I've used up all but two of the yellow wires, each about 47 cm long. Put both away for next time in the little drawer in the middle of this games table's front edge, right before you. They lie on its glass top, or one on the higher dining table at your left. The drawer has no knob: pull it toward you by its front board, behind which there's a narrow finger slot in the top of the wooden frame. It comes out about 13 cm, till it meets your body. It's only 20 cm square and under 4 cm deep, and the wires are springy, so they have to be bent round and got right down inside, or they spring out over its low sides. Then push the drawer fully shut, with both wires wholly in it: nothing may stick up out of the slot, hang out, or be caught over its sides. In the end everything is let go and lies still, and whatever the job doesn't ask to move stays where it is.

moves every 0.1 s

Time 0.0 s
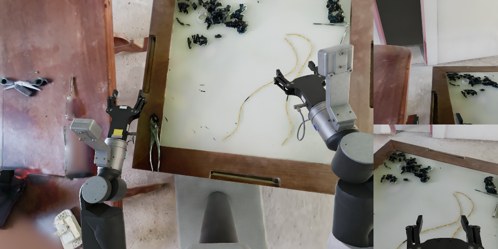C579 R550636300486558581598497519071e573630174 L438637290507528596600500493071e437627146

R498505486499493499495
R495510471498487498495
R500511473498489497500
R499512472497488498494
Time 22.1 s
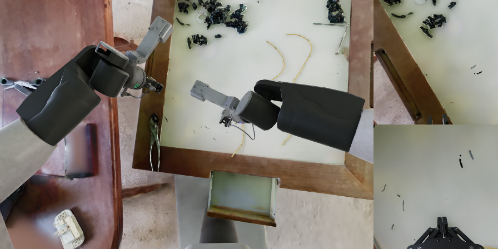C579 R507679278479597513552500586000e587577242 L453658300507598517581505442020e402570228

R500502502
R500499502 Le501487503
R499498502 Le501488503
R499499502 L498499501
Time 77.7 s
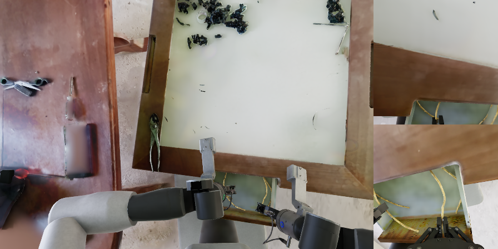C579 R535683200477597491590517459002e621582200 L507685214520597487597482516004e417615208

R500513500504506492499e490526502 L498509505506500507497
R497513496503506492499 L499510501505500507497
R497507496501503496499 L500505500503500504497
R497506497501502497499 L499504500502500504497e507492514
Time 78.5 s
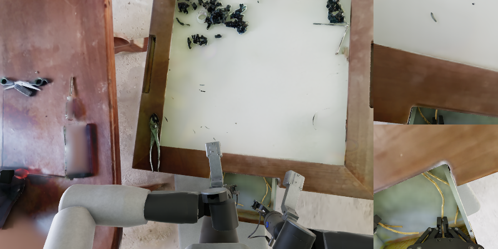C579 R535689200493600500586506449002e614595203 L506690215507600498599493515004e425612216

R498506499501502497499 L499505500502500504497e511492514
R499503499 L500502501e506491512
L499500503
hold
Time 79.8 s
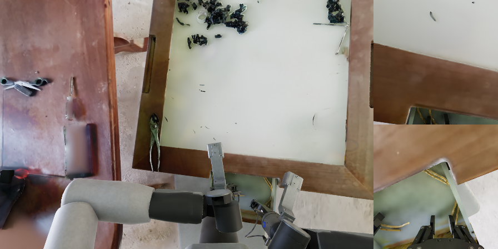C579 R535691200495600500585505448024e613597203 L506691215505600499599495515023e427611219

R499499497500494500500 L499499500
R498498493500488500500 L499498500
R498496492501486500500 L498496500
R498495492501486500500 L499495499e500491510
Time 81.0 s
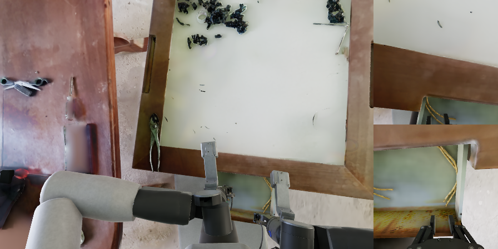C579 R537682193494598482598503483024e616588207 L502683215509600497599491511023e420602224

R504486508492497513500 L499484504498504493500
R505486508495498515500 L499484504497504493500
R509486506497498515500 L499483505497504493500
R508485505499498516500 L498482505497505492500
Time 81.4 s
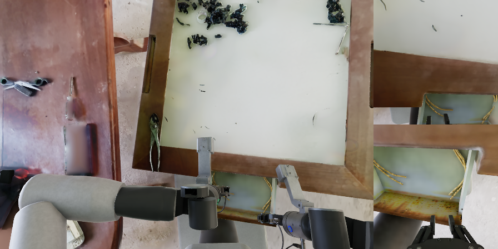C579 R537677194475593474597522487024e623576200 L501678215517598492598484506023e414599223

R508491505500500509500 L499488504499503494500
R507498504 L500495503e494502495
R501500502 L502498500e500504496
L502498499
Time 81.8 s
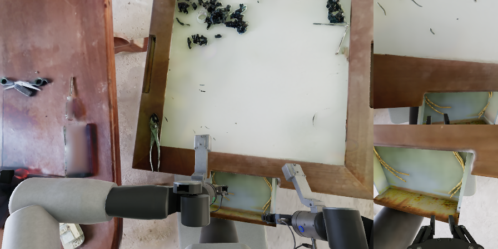C579 R539674195468591473595530487024e625570195 L501676216521597491598479504023e410598221

L502498500
L502498500
L501499500
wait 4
R500499493502501507495 L494492506501502498500
R499499486505502514495 L487484512502503496500
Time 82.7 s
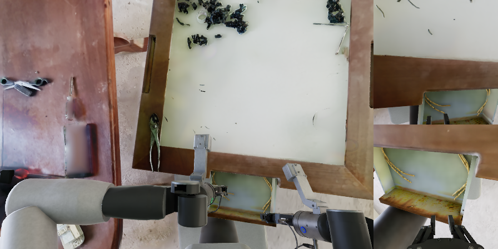C579 R537674195460589478592538488022e626568192 L500673217523597491597477501023e407596220

R504499478506504514491 L483481517504503494500
R503499477507505512494 L482481517504503494500
R503499475509506510492 L481481517503503494500e472486480
R502499474511506508495 L482480517503503494500e473488478
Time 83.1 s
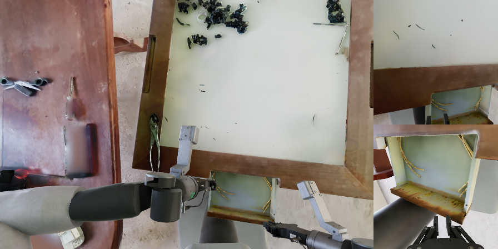C579 R537674190445583492583554489013e627559184 L494667223530595493595470495023e398590215

R501501472510505506494 L483481516504503494500
R499504473508505505500 L483481515504504494500
R495513481504503503500 L489488511502502497500
R491521488 L495496506
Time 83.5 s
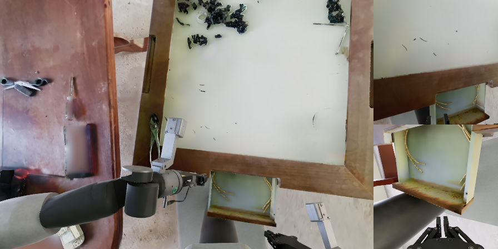C579 R536677183439579507578561491004e627562185 L488660228537593495592463490023e389585208

R491519500
R493514506 Le499505496
R498507519 Le500506495
R501503527
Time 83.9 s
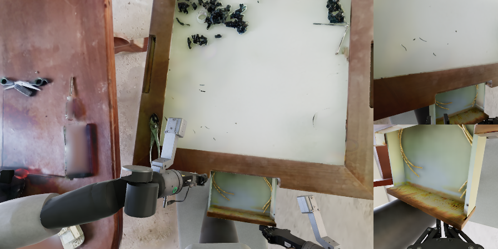C579 R534682186439579506578562490004e627568188 L488660228537593495592463490023e389586208

R504500536
R505500540
R503500528
R503500524
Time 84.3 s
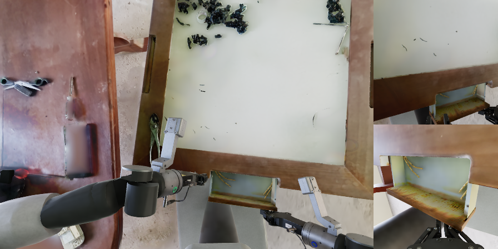C579 R535682198439579506578562491004e627567189 L488660228537593495592463490023e389586208

R503500522
R503500527
R502500517
R502500513 Le500505496
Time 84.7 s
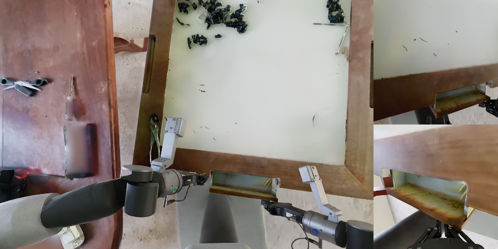C579 R536682205439579506578562491004e627567189 L488660228537593495592463490023e389586207

R501500512 Le500505496
R501500514
R501500512
R501500510
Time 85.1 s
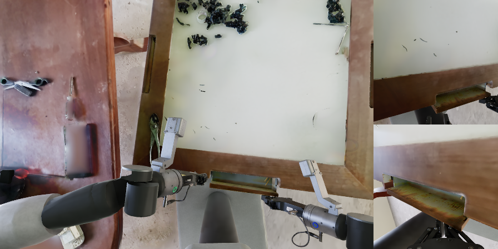C579 R537682209439579506578562491004e627567190 L488660228537593496592463490023e390587207

R501500509
R501500509
R501500509
R501500507
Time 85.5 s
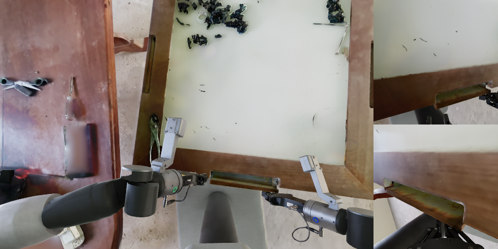C579 R537682212439579506578562491004e626567190 L488660228537593495592463490023e390588207

R500500503
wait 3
R500500503
R501500506
R501500508
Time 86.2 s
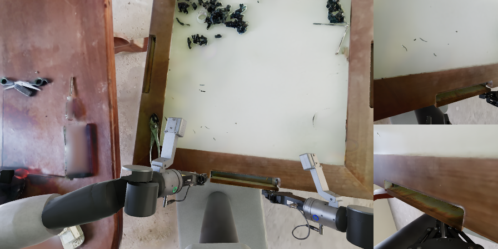C579 R537682213439579506578562491004e626568191 L488660228537593495592463490023e390588207

R501500508
R501500507
R501500507
R501500507
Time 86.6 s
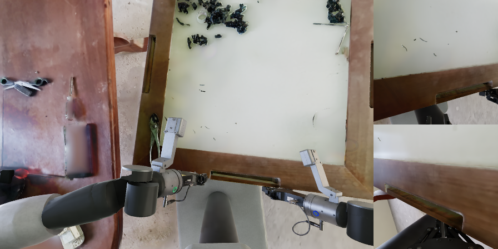C579 R537682216439579506578562491004e626568191 L488660228537593495592463490024e390588207

R501500508
R501500506
R501500506
R501500506
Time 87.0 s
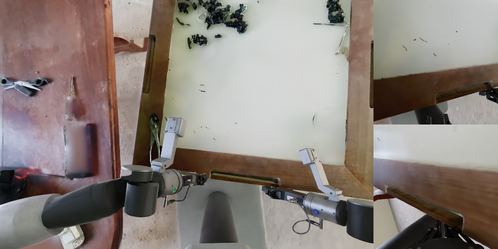C579 R537682216438579505578562491004e626568191 L488660228537593495592463490024e390588207

R501500506
R501500506
R501500506
R502500506
R502500506
R502497497
R502495488503501499500
R510486483502501499511
R516479479499500500511
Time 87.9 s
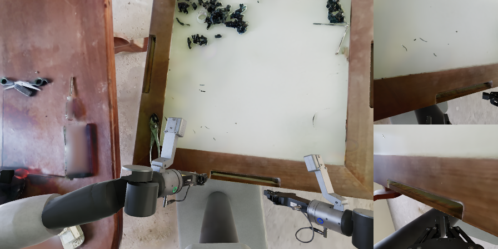C579 R540678212439579508578562492010e627563187 L488660228537593495592463490024e390588207

R523474484499500500519
R525472486499500499512
R516483493500501499507
R506494498
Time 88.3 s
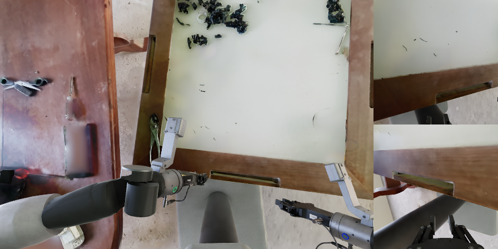C579 R547670208439579508579561492025e627552177 L488660228537593495592463490024e390588207

R500499498
R499499497
R499499498
R499500498
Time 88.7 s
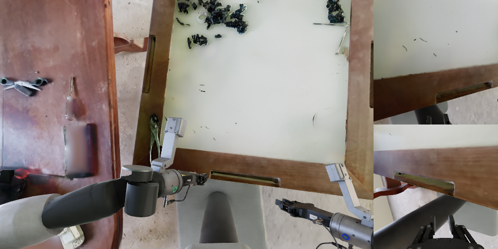C579 R547670208439579508579561492025e627552177 L488660228537593495592463490024e390588207

hold
hold
hold
hold
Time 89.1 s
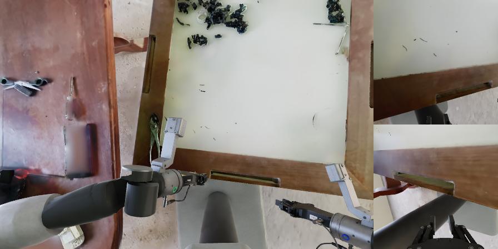C579 R547670208439579508579561492025e627552177 L488660228537593495592463490024e390588207

hold
hold
hold
hold
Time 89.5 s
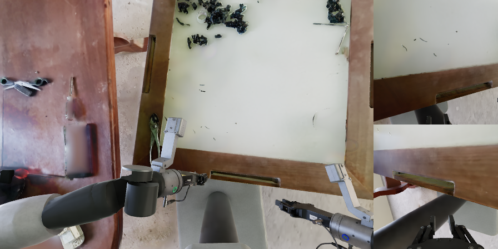C579 R547670208439579508579561492025e627552177 L488660228537593495592463490024e390588207

hold
hold
hold
hold
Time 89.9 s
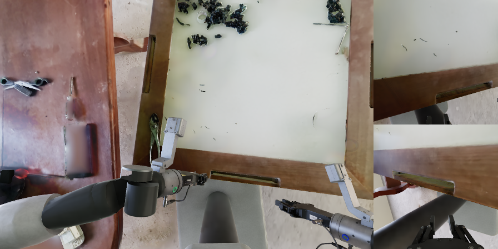C579 R547670208439579508579561492025e627552177 L488660228537593495592463490024e390588207

done
